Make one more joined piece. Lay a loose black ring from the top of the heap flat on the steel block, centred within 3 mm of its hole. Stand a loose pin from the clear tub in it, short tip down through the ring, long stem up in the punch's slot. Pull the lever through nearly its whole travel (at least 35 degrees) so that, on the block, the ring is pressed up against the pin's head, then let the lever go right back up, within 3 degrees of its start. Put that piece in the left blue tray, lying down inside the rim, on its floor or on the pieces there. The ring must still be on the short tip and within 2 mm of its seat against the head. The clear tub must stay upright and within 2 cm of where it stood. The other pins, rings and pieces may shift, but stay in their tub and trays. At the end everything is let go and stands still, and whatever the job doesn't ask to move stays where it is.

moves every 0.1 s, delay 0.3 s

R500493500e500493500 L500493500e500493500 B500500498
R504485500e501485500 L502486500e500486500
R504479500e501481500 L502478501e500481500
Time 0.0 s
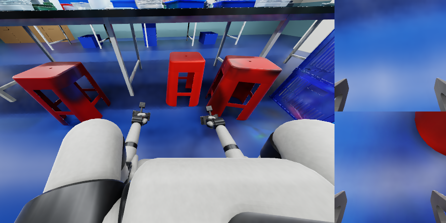C546 R587660383513568572598480502089e576603267 L446651389486562577598522500089e457603270

R504478500e501479500 L503476502e500480500
R503477501e501478500 L502477501e500479500
R503476500e501478500 L502477501e500478500
R503476500e501478500 L502477501e500478500
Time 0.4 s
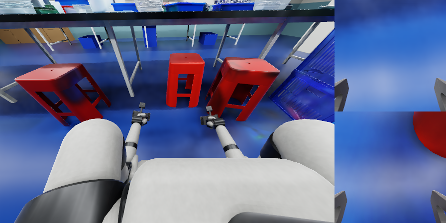C546 R587660382513568572598480502089e576604267 L446652389486562577598522500089e457603270

R503476500e501477500 L502476501e500478500
R503477500e501477500 L502476501e500478500
R504477500e501478500 L502477501e500478500
R504477500e501478500 L502477501e500478500
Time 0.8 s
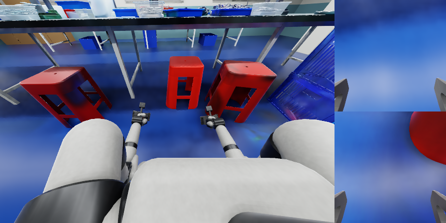C546 R587660383513568572598480502089e576604267 L446652389486562577598522500089e457603270

R503477500e501478500 L502477501e500478500
R503477500e501477500 L502476501e500478500
R503477500e501477500 L502476501e500478500
R504477500e501478500 L502476501e500478500
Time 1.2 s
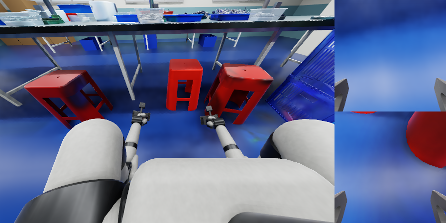C546 R587660383513568572598480502089e576604267 L446652389486562577598522500089e457603270

R504477500e501478500 L502477501e500478500
R503478500e501478500 L502477501e500478500
R503477500e501477500 L502477501e500478500
R504477500e501477500 L502476501e500478500
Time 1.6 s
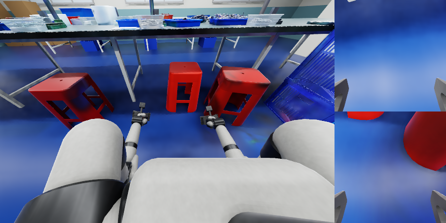C546 R587660383513568572598480502089e576604267 L446652389486562577598522500089e457603270

R504477500e502477500 L502476501e500478500
R503477500e501478500 L502477501e500478500
R504478500e501478500 L502476501e500478500
R504477500e501477500 L501476501e500478500
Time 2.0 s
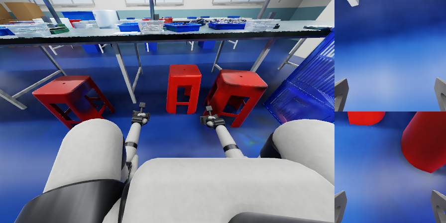C546 R587660383513568572598480502089e576604267 L446652389486562577598522500089e457603270

R504477500e502477500 L502476501e500478500
R504477500e501477500 L502477501e500478500
R504477500e501478500 L502477501e500478500
R504478500e501478500 L502477501e500478500
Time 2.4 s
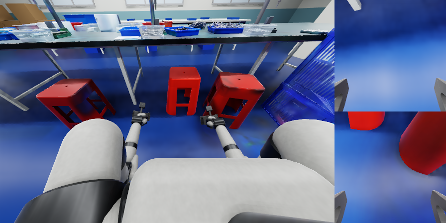C546 R587660383513568572598480502089e576604267 L446652389486562577598522500089e457603270

R504478500e501477500 L502477501e500478500
R503477500e501477500 L502476501e500478500
R503477500e501477500 L502476501e500478500
R504478499e501477500 L501477501e500478500
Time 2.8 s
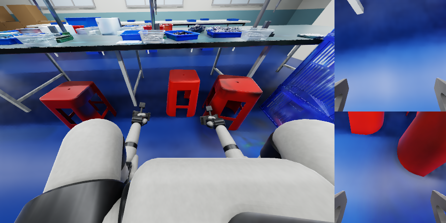C546 R587660383513568572598480502089e576604267 L446652389486562577598522500089e457603270

R504477500e501477500 L502477501e500478500
R504477500e501477500 L502476501e500478500
R504477500e502478500 L501476501e500478500
R503478500e501478500 L502477501e500478500
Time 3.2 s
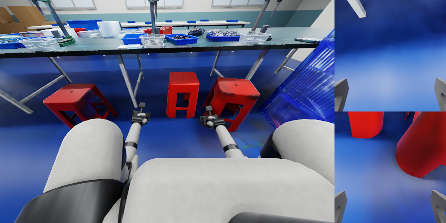C546 R587660383513568572598480502089e576604267 L446652389486562577598522500089e457603270

R504477500e501478500 L502477501e500478500
R504477500e502477500 L502477501e500478500
R504477500e501477500 L502476501e500478500
R504477500e501477500 L502476501e500478500
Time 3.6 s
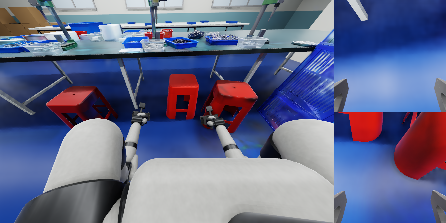C546 R587660383513568572598480502089e576604267 L446652389486562577598522500089e457603270

R504477500e501477500 L502476501e500478500
R504477500e502477500 L502477501e500478500
R503477500e501477500 L501477501e500478500
R504477500e501478500 L501477501e500478500
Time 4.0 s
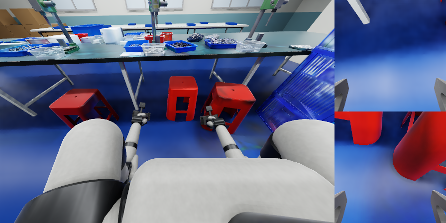C546 R587660383513568572598480502089e576604267 L446652389486562577598522500089e457603270

R504477500e501478500 L501477501e500478500
R504477500e502477500 L501477501e500478500
R504477500e502477500 L501476501e500478500
R504477500e501477500 L501477501e500478500
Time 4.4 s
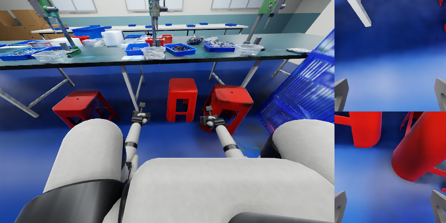C546 R587660383513568572598480502089e576604267 L446652389486562577598522500089e457603270

R504477500e501478500 L502477501e500478500
R504477500e501477500 L501477500e500478500
R504477500e501477500 L501477501e500478500
R504477500e502477500 L502477501e500478500
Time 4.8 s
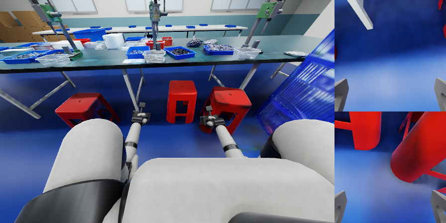C546 R587660383513568572598480502089e576604267 L446652389486562577598522500089e457603270

R504477500e501478500 L501477500e500478500
R504477500e501478500 L501477501e500478500
R503477500e501477500 L501477501e500478500
R504477500e502477500 L501477500e500478500
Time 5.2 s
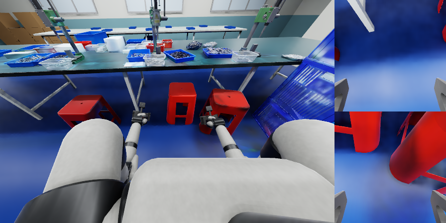C546 R587660383513568572598480502089e576604267 L446652389486562577598522500089e457603270

R504477500e502477500 L501477500e500478500
R504477500e501477500 L501477500e500478500
R504484500e501484500 L501484500e500484500
R504491500e501491500 L502491500e500491500
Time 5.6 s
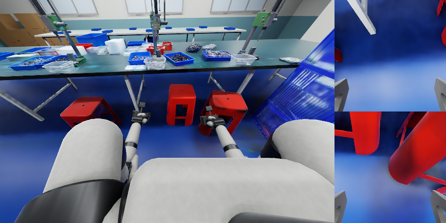C546 R587660383513568572598480502089e576605267 L446652389486562577598522500089e457604270

R504496499e502496500 L501497500e500497500
R504498499e501497500 Le500498500
R504497500e501498500 Le500498500
R504497500e501498500 Le500498500
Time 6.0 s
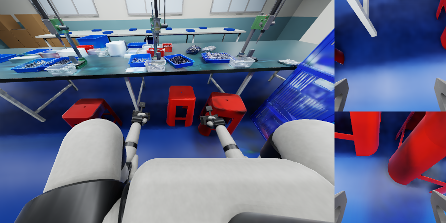C546 R587660383513568572598480502089e576604267 L446651389486562577598522500089e457603270

R503498500
R502498500
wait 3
R500492500e500492500 L501492500e500492500
R500485500e500485500 L500485500e500485500
R500480500e500480500 L500480500e500480500
R500478500e500478500 L500478500e500478500
R500478500e500478500 L500478500e500478500
R500478500e500478500 L500478500e500478500
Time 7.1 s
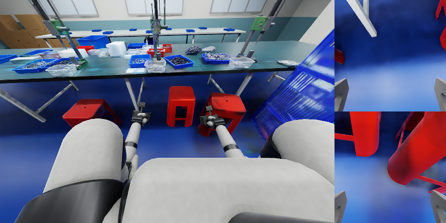C546 R587660382513568572598480502089e576604267 L446651389486562577598522500089e457603270

R500478500e500478500 L500478500e500478500
R500478500e500478500 L500478500e500478500
R500478500e500478500 L500478500e500478500
R500478500e500478500 L500478500e500478500
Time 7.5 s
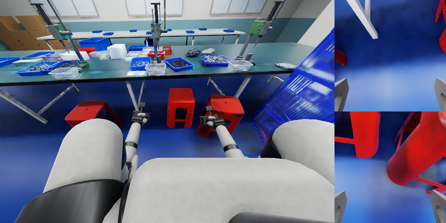C546 R587660382513568572598480502089e576604267 L446651389486562577598522500089e457603270

R500478500e500478500 L500478500e500478500
R500478500e500478500 L500478500e500478500
R500478500e500478500 L500478500e500478500
R500478500e500478500 L500478500e500478500
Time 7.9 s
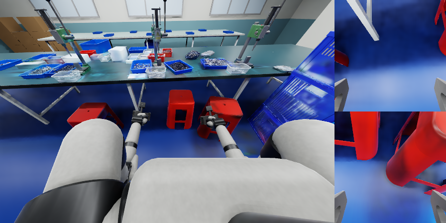C546 R587660382513568572598480502089e576604267 L446651389486562577598522500089e457603270

R500478500e500478500 L500478500e500478500
R500477501e500478500 L500478500e500478500
R500478501e500478500 L500478500e500478500
R500478500e500478500 L500478500e500478500
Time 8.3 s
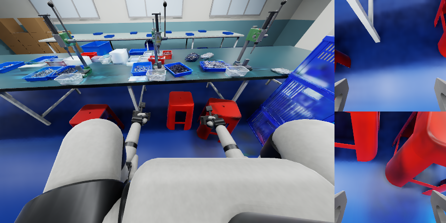C546 R587660382513568572598480502089e576604267 L446651389486562577598522500089e457603270

R500479499e500478500 L500478500e500478500
R500478500e500478500 L500478500e500478500
R500478500e500478500 L500478500e500478500
R500478500e500478500 L500478500e500478500
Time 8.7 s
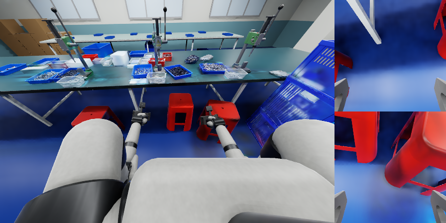C546 R587660382513568572598480502089e576604267 L446651389486562577598522500089e457603270

R500478500e500478500 L500478500e500478500
R500478500e500478500 L500478500e500478500
R500478500e500478500 L500478500e500478500
R500478500e500478500 L500478500e500478500
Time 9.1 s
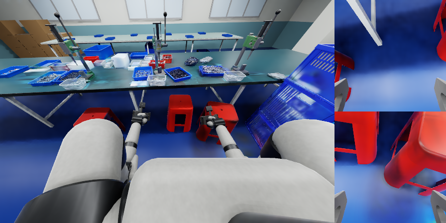C546 R587660382513568572598480502089e576604267 L446651389486562577598522500089e457603269

R500478500e500478500 L500478501e500478500
R500478500e500478500 L500477501e500478500
R500478500e500478500 L500478500e500478500
R501485500e500485500 L500485500e500485500
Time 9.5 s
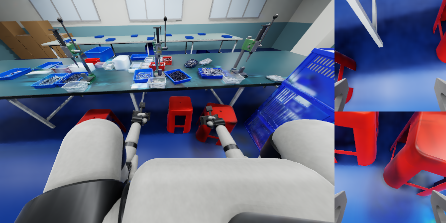C546 R587660382513568572598480502089e576604267 L446651389486562577598522500089e457603269

R500492500e500492500 L500492500e500492500
R500497500e500497500 L500497500e500497500
Re500498500 Le500498500
Re500499500 Le500499500
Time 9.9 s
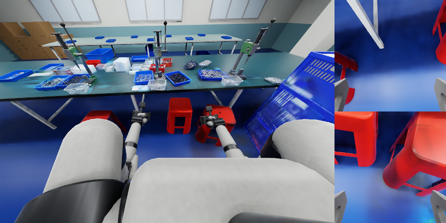C546 R587660382513568572598480502089e576604266 L446651389486562577598522500089e456604269

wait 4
R496483494502495502500 L501484489501507498500
R491466488504491505500 L502469477501514496500
R489460484505489506500 L498464469501517496500
R492466481504489505500 L494471465499516496500
R491467480504489506500 L497473466499517496500
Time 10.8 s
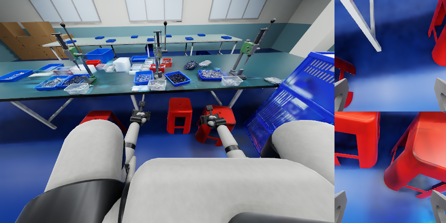C546 R585651381506565575598482507089e579604262 L449642387497560580598519490089e452603264

R490464481504489506500 L500469468500517496500
R490463482504488506500 L499468468500517496500
R488464482504488506500 L501469467500518496500
R490464482504489505500 L501469468500517496500
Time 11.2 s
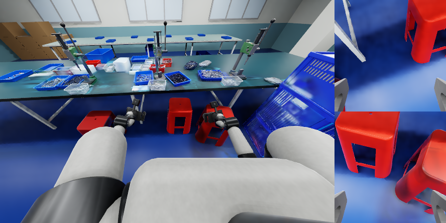C546 R582635375490559580597489521089e587604252 L447628374519558579594513468089e439600251

R488464482504488506500 L502469468500517495500
R488463483504488506500 L502468468500518495500
R488463483505489506500 L502468468500517496500
R487462483505488506500 L503468469500517495500
